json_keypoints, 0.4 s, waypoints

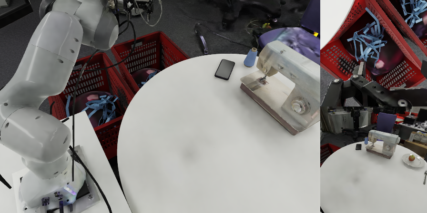R 570 538 257, 0 0 -100, -76 65 0, 87. Camera 144 -432 843, 31 55 -77, 87 -49 0
{"arm": {"points": [570.7, 538.0, 377.1, 611.0, 503.6, 256.8, 529.7, 573.3, 257.3]}}

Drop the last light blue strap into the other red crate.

{"done": true}
